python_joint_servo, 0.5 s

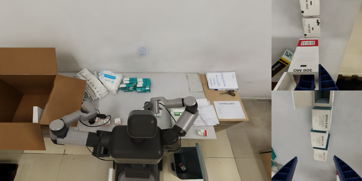R joints 91 -158 -89 -126 -65 54 93, 343 -71 172, 24 20 -95, -97 1 -24, 65. L joints -18 108 -34 -132 -101 -68 -49, 230 403 186, -1 16 -99, -100 -8 0, 6. Camera -138 -5 1429, 48 1 -88, 1 -100 -1
right.servo_j([1.580, -2.762, -1.546, -2.192, -1.126, 0.951, 1.617])
right.gripper.move(0.065)
left.servo_j([-0.315, 1.885, -0.585, -2.304, -1.762, -1.186, -0.854])
left.gripper.move(0.006)

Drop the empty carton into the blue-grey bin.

right.gripper.move(0.066)
left.servo_j([-0.687, 1.591, -0.623, -2.179, -1.360, -1.128, -0.798])
left.gripper.move(0.001)
